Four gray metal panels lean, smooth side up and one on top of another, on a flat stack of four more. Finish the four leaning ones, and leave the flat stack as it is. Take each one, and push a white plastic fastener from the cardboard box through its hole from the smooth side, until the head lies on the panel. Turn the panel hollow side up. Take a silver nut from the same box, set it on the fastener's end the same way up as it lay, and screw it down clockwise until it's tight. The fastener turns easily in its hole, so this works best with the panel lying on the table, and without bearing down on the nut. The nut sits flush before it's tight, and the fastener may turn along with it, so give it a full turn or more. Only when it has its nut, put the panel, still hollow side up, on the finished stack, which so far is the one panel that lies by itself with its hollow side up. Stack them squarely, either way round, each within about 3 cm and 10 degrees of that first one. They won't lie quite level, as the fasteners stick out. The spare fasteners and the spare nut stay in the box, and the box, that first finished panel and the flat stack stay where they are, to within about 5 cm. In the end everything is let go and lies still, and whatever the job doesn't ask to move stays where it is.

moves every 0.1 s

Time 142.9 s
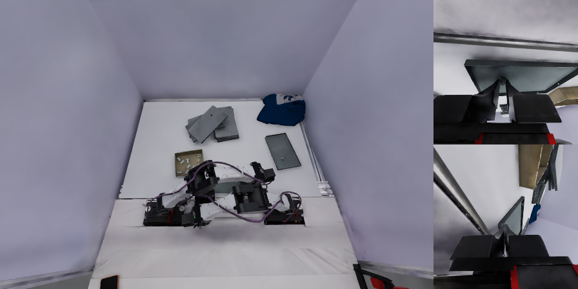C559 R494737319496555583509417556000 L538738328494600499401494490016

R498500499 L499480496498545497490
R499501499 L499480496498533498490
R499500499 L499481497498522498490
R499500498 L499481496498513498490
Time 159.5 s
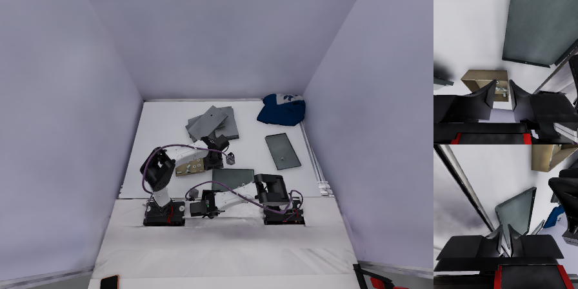C559 R503733316493580559513442580014 L487727349509599506518504402034

R512480503488493504505 L454495518502482495500
R511481503488493504505 L454495518502482494500
R511482503489493504500 L454496518502483494500
R511483502489493504505 L455497518502483494500
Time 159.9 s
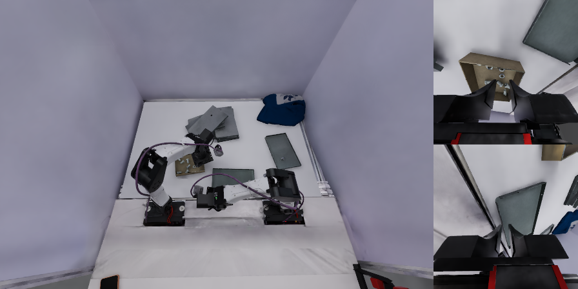C559 R508733315489589545513457589019 L473729355513599508538503408034

R512484502489493504505 L456499517502484494500
R511483502489493504500 L457500516502486495500
R511484503489494505505 L458501515502487495500
R511484503490494505505 L462501514502488495500
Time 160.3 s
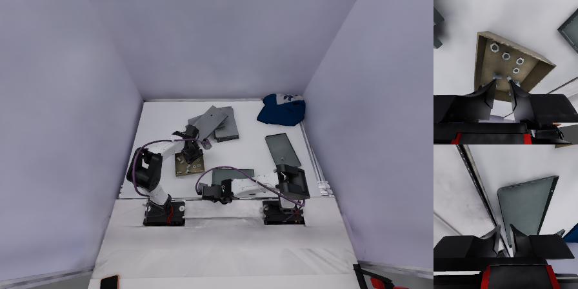C559 R512733314486594530513472595026 L461732361517598511554500416034

R510485503492494504500 L468501511502490496500
R508485503494493504500 L473500509501493496500
R509487503493493504505 L483498503501497498500
R512488503492493504505 L489497499
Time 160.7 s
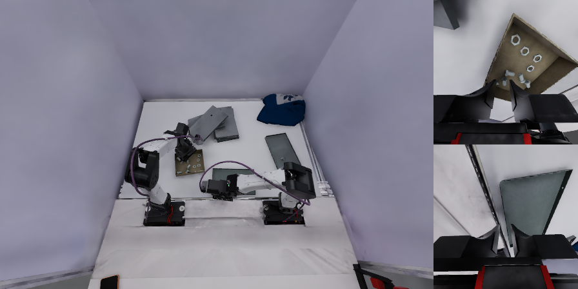C559 R515733313484597517512485598030 L454733365520597515562499422034

R512488504492493504500 L494497495
R510488503493493505500 L495497494
R507490503495493505500 L494497493
R507491503495493504500 L494497493
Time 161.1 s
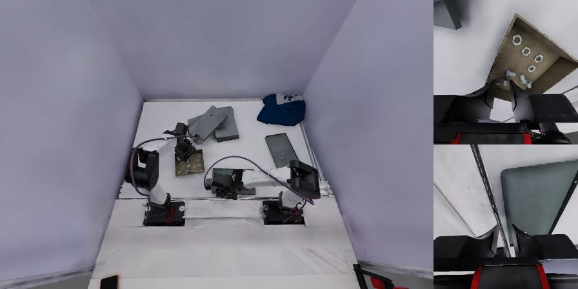C559 R519734313481598506511496599032 L454733365520597515562499421034

R507492504496494504500 L494497493
R506492504497494504500 L496496494
R504491504500494504500 L497496495
R501489505502494504500 L497496496
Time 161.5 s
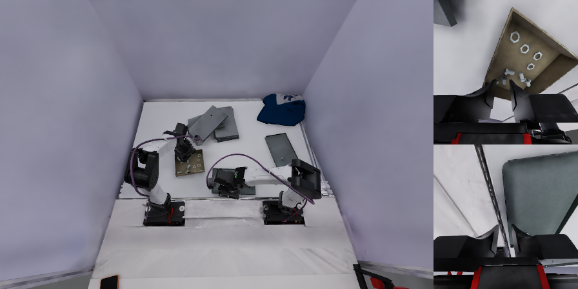C559 R521735313480598498510504599032 L453733364520597514561499421034

R499488506504495503500 L498497498
R500488507505496503500 L498499499
R500488508505496502500
R500488508505496502500
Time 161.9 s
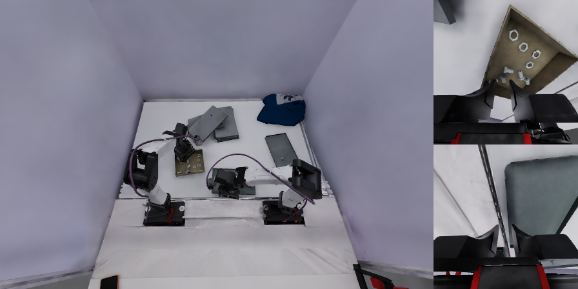C559 R520734312478598497508505600032 L453732363520597513561498420034

R501489507505497502500
R502492506504498500500
R503496504503499499500
R503499503
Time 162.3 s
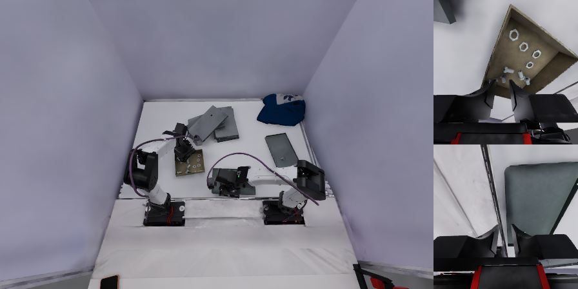C559 R520732313476597499505502600032 L453732363520597513561499421034

R502500502
hold
hold
R498499500
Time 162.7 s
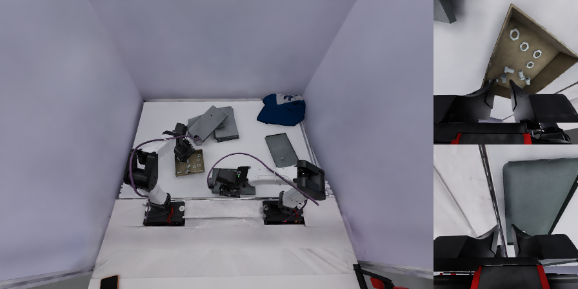C559 R521732314478597500505501600032 L453732363520597514561499421034

R497499500
R497499500
R497499500
hold
hold
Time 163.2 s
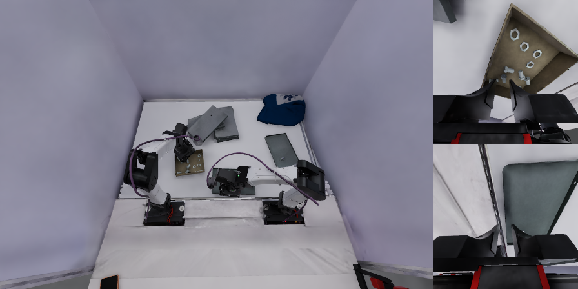C559 R521731314477597500505501600032 L453733363520597514561499421034

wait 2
R501506500499501498500 L500506500500498500500
R501511500498501496500 L501511499
R501514500498501494500 L501516500
R501516500498501494500 L501518501
R500515500498501494500 L502514504
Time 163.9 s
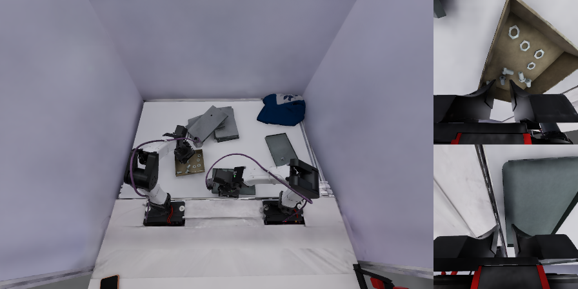C559 R521736314483599499505502600032 L452736362519597513561499421034

R499514500498501494500 L502510504
R499510501499501496500 L502505504
R500505500 L502503503
L501503502
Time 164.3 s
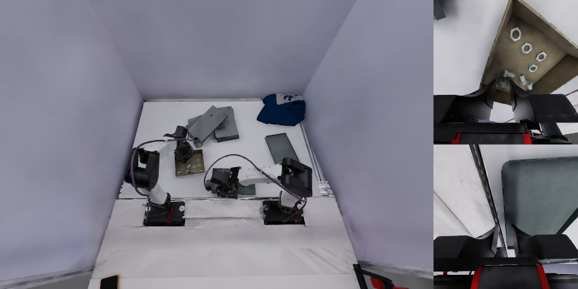C559 R521739314488599498506503600032 L452737363519597514561500421034

L501503501
L501503500
hold
hold
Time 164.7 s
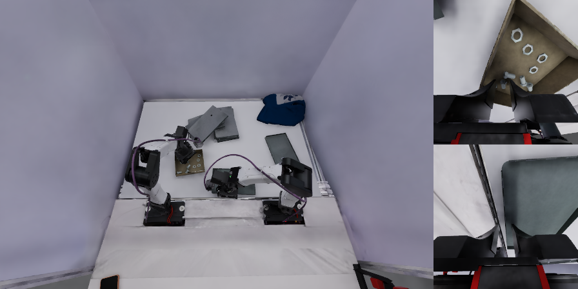C559 R521739314488599498506503600032 L453738363519597514562499422034

hold
hold
R501500500500500500482
R500500500500500500482
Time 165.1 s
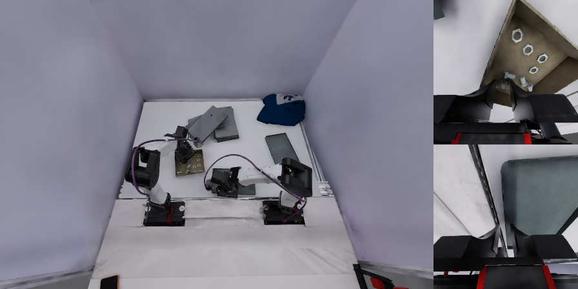C559 R521739314488599498506503600021 L453738363519597514562499422034

R500500500500500500487
hold
hold
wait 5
R500500500500500500486
